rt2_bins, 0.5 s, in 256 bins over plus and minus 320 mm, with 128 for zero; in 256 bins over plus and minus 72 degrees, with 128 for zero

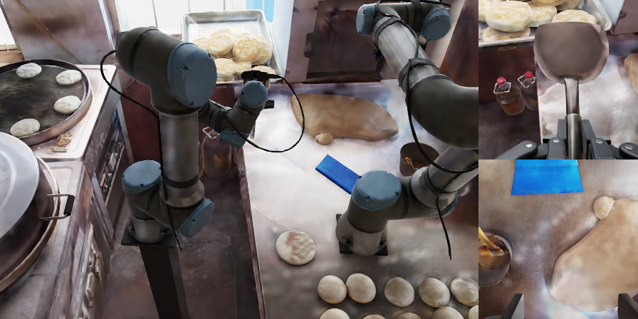R 384 -393 304, 4 4 -100, 72 69 6, 86. L 413 26 148, 73 -1 -69, -1 -100 0, 18. Camera -788 1 1102, 70 5 -71, 7 -100 0

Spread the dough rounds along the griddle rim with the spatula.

0 128 128 128 128 128 128 5 129 115 87 128 126 130 254
